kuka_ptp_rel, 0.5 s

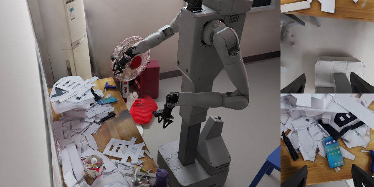R joints 18 -54 3 114 -78 -34 -40, 502 -429 306, 66 -12 -74, -19 -98 -1, 64. L joints -20 18 -23 -114 63 54 -59, 342 130 146, 31 1 -95, 4 -100 1, 64. Torso joints -94. Base. Head 0 60. Camera 1051 1424 1411, -32 -76 -56, -92 39 0

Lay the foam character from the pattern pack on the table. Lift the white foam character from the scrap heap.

R: GRIP(64.9)
L: GRIP(64.5)
SET_base({forward 24.2, left 5.4, turn_left 0.00})
